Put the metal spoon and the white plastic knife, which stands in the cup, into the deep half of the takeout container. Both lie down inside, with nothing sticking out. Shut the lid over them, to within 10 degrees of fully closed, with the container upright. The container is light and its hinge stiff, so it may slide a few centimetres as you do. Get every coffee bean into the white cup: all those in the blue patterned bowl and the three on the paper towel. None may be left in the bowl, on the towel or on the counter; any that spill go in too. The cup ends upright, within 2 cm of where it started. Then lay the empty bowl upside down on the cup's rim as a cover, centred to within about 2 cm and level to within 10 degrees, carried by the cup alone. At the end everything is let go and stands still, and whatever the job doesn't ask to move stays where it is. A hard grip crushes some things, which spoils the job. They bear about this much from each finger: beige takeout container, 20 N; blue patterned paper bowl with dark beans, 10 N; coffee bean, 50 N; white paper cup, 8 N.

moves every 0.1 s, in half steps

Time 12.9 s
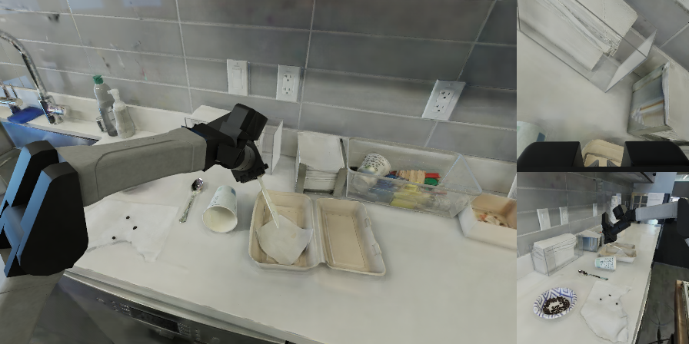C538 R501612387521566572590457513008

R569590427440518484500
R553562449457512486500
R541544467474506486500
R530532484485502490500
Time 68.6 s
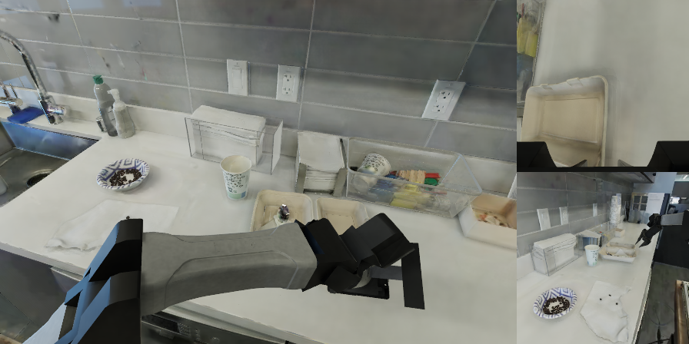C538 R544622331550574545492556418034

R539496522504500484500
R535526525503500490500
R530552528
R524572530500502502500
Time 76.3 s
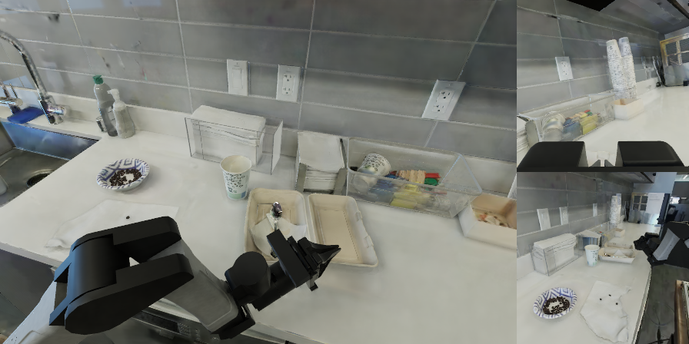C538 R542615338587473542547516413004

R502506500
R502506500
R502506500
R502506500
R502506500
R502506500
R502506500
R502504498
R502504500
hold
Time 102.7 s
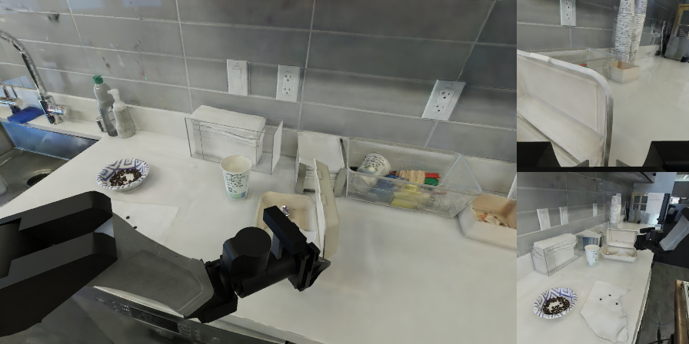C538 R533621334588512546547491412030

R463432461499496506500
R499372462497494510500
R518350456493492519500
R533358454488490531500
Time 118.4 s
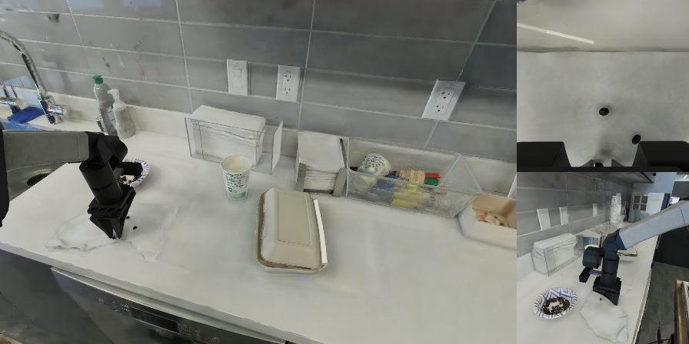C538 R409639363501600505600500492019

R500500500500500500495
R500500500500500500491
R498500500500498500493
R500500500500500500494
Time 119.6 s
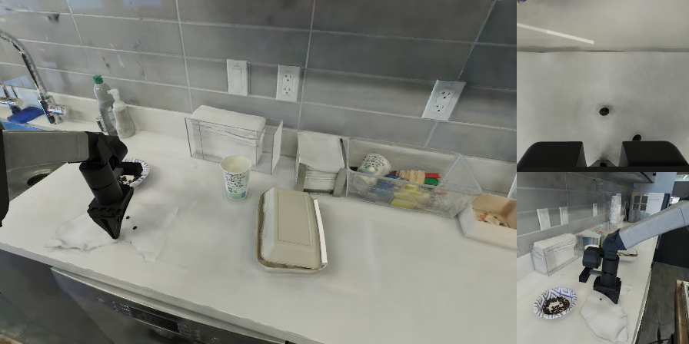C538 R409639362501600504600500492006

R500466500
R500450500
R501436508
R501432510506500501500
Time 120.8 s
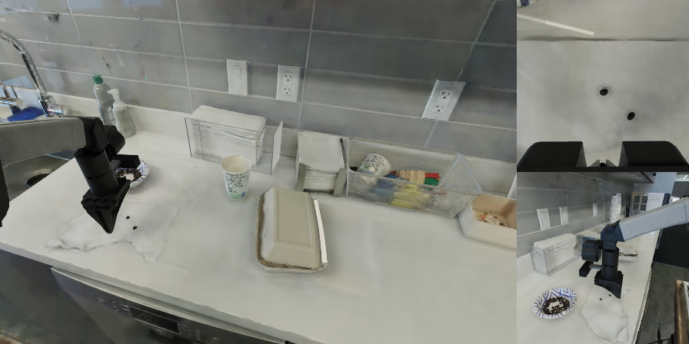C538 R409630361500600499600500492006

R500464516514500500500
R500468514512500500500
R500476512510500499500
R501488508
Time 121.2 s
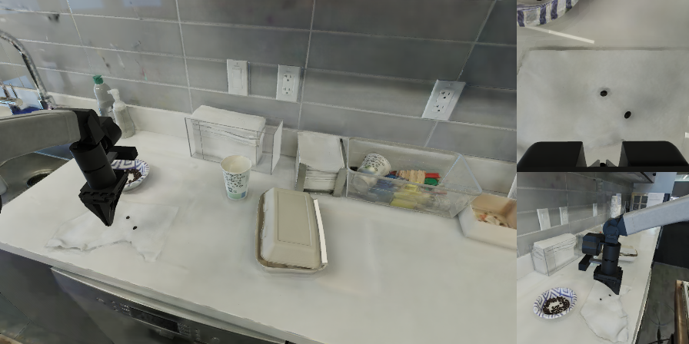C538 R409626363501600505600500492006

hold
R500506498
R500506498
R500506498
R500506498
R500506498
R500506498
R500506498
R500506498
R500506498
R501506496
R501504496
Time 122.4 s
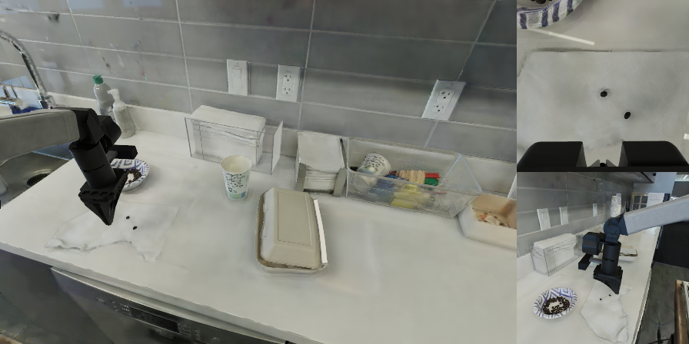C538 R409626363501600505600500492006

R500504498
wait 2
R496500514506498501500
R494498527512498500500
R485496563530494500500
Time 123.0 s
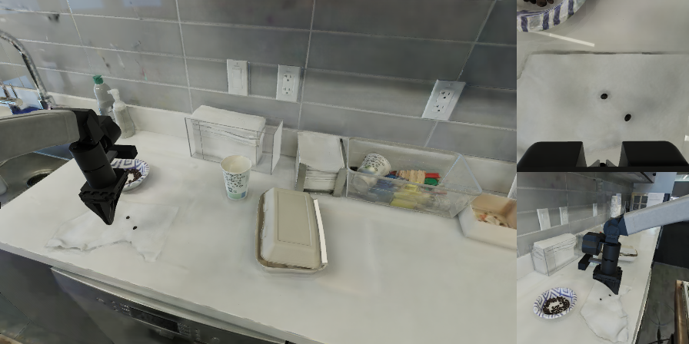C538 R409626364501600508600500492006

R477492594544490500500
R470488619557488500500
R467480635564486501500
R468476645566486501500
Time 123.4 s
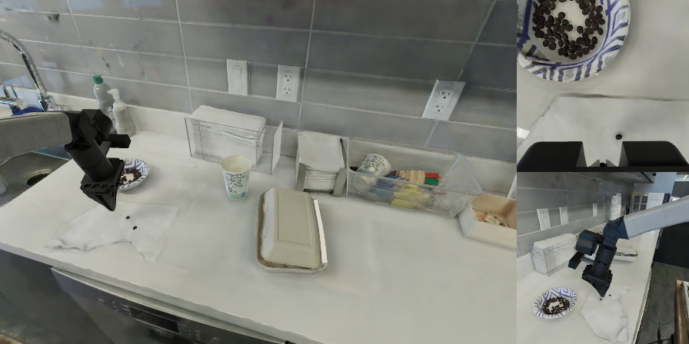C538 R404627379500595530600501497006

R469470651566486501500
R466470657555490499500
R462478660542492500500
R463496650526494500500
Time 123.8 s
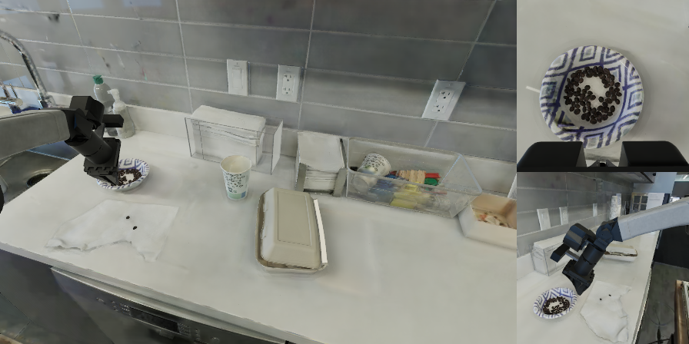C538 R399624401497585553600501503006

R469512627514496500500
R483530578
R495544540
R502550512492502499500
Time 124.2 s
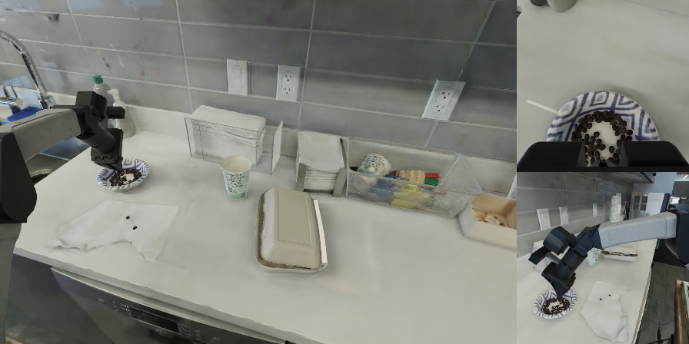C538 R395627416496581559600501505006

R503550510494502497500
R502538512
R502526512
R500516514
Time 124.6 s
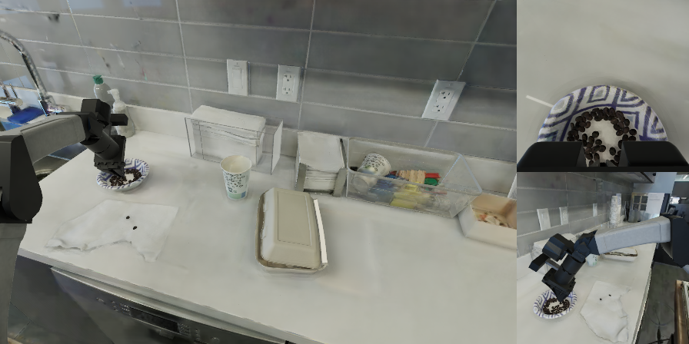C538 R395631416496583556600501505006

R500512514
R501512510
R501512510
R501514508
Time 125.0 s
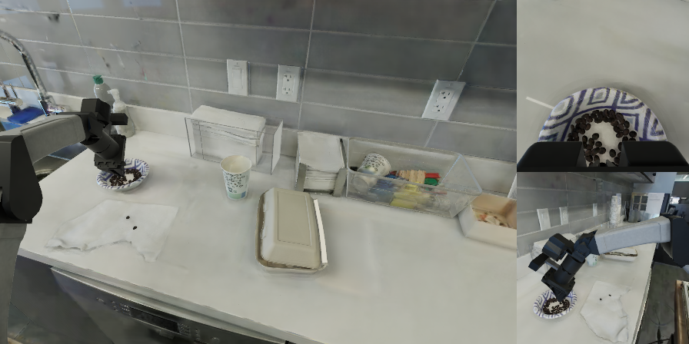C538 R395631416496582557600501505006

R501514508
R501512508
R501504506
R501496506
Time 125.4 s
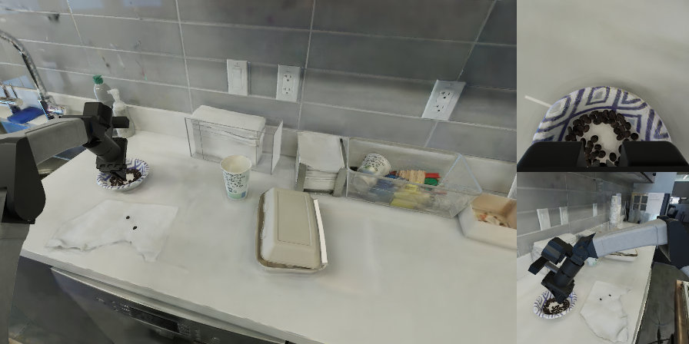C538 R395634417497583556600501505006

R499490504
R499492504
hold
hold
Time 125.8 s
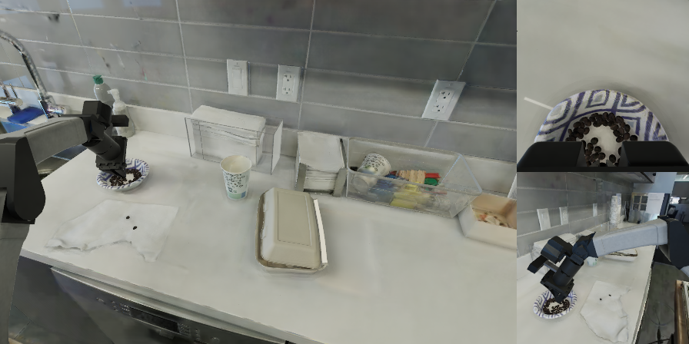C538 R395633417497582557600501505006

hold
R500498498500502502514
R500498498500502502513
R500498498500500502509
hold
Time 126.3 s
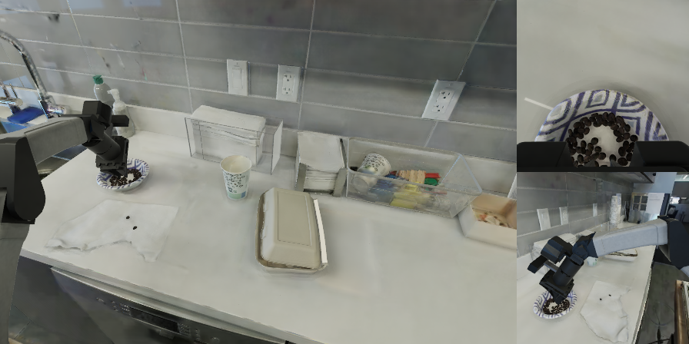C538 R395633417497582557600501504017

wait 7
R507458491502498500500
R516418484506496501500
R518400468510496501500
R522384461516498500500
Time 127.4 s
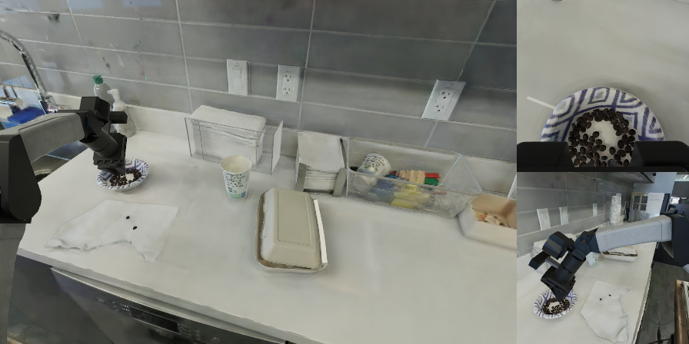C538 R396627414496582557600502505017

R532410426510500499500
R539448404504500499500
R547492381484504502500
R554516374467510504500
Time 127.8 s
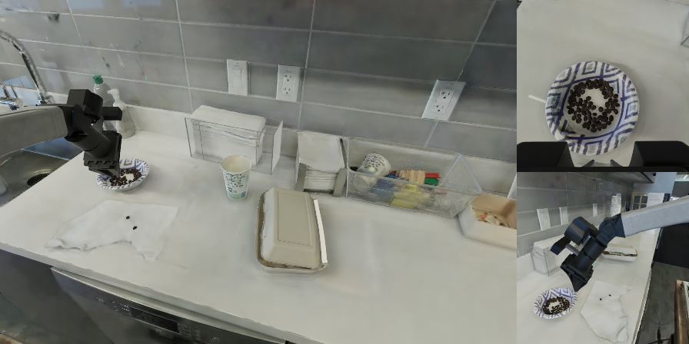C538 R401619399496583556600503503017

R562526389455516502500
R567532394443520500500
R565530394437522502500
R564528398437522502500
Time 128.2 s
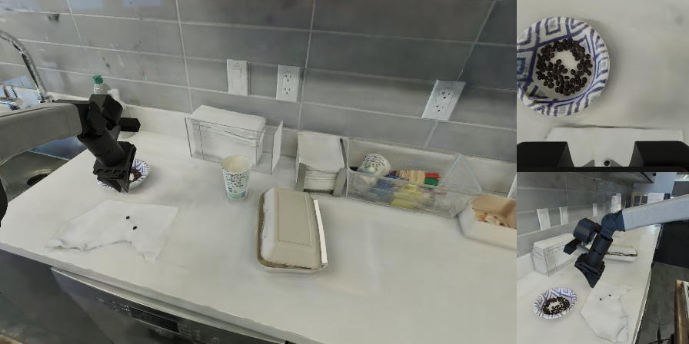C538 R412621386499593537600504493017

R559536397437520502500
R553538394437520503500
R537530418451514501500
R526520441464510501500
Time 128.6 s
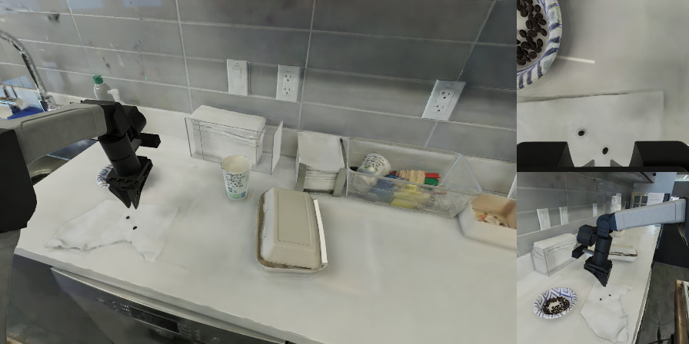C538 R419626375500599514599503483017

R506516456474504500500
R490518466480500499500
R491518475484500500500
R495518481488500498500
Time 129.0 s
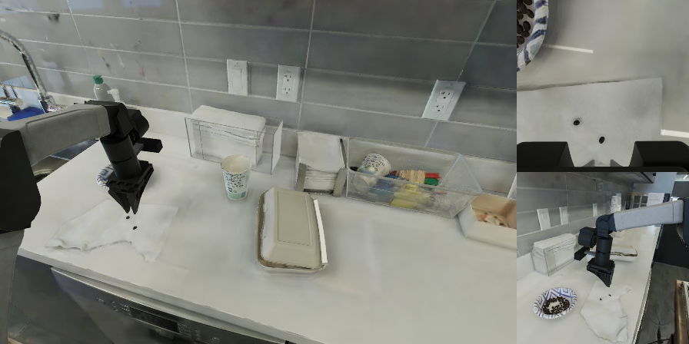C538 R420626372499600508598502482017

R496518483488500498500
R498518484490500499500
R498518484490500499500
R498518486490500499500
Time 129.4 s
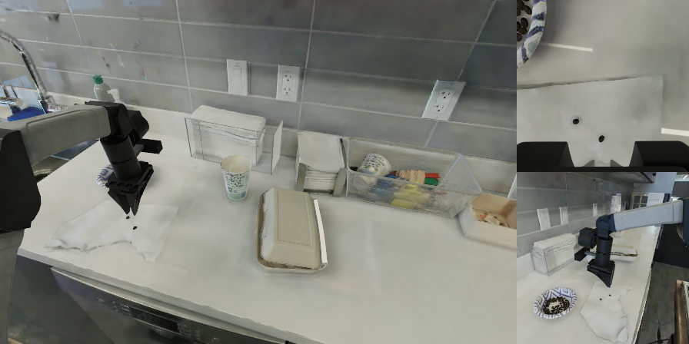C538 R420626371499600507598502482017

R498516488490500499500
R497512492494500499500
R499506494
hold
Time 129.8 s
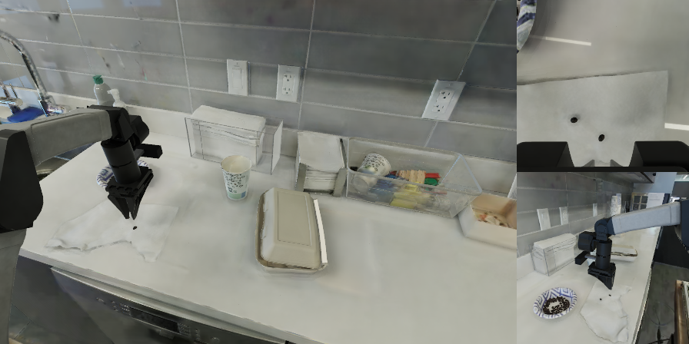C538 R419629370500600503598501482017

hold
R502496502
R502496502
R502496502
hold
R502496502
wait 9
R499502506
R501506510504500499500
R500514512
R501524510
R499532506
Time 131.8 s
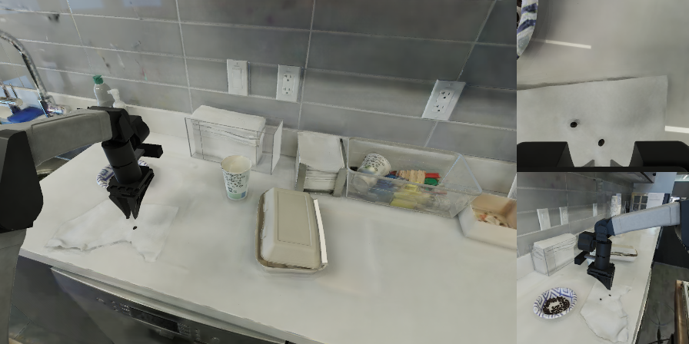C538 R419630371500600505598501482017

R499538504
R499538506
R499542506502500498500
R497544504
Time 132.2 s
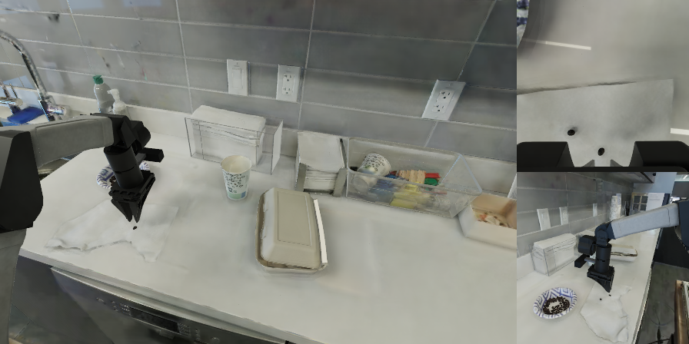C538 R419633371500600506598501482017

R498542502
R497532506
R497526506
R496522499496498499500
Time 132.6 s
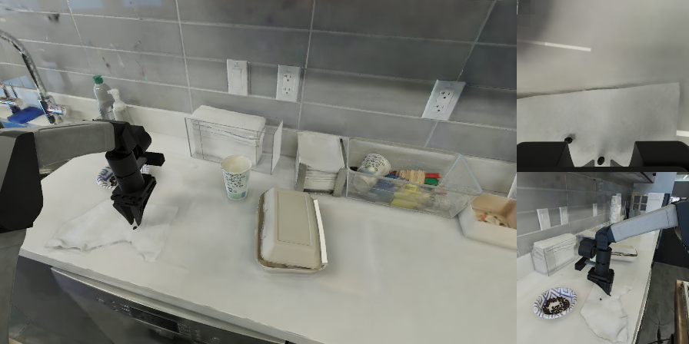C538 R419636371501600507598501482017

R495520493494498501500
R495518491494498501500
R495518491494498501500
R495518491494498501500
R495518491494498501500
R495518491494498501500
R495518493494498501500
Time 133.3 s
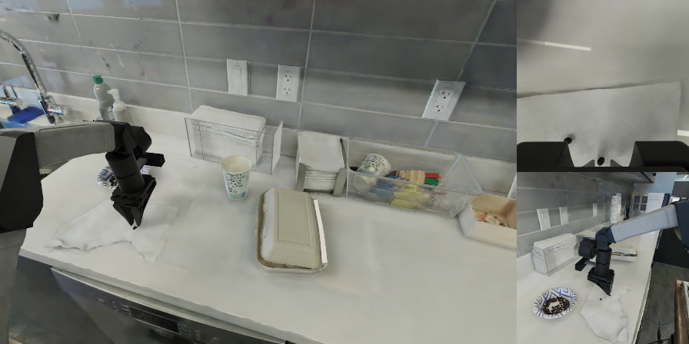C538 R419637371500600506598501482017

R495516495
R497512495
R498504498
hold
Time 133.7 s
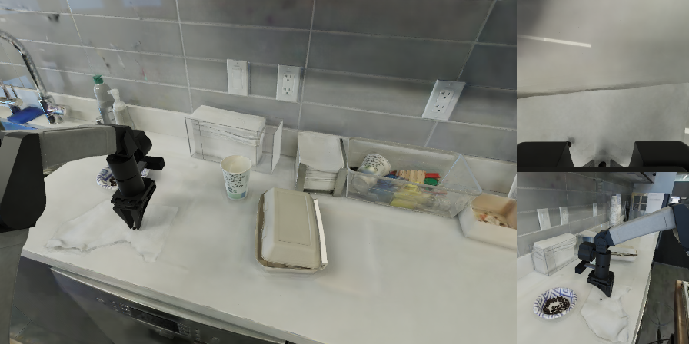C538 R419639370500600504598501483017

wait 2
R500498500500500500495
R500498500500500500495
R500498500500500500492
R500498500500500500495
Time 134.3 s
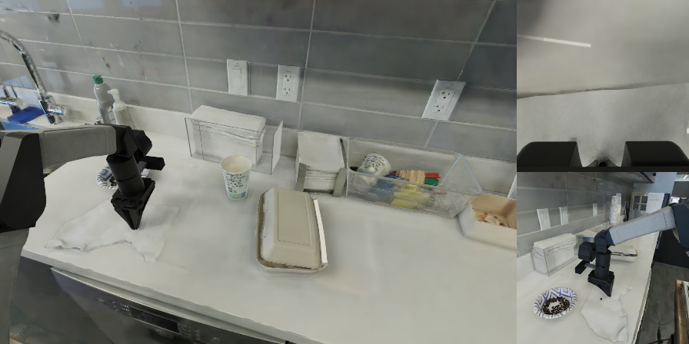C538 R419639370500600504598501483008

R500498500500500500495
R500498500500500500495
R500498500500500500495
R500498500500500500495
R500498500500500500505
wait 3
R502482502
R502466502
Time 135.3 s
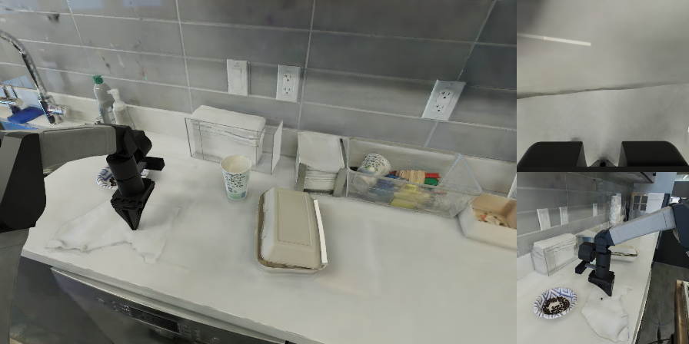C538 R419638370500600503598501483006

R501450504
R501440506
R501440504
R500442500
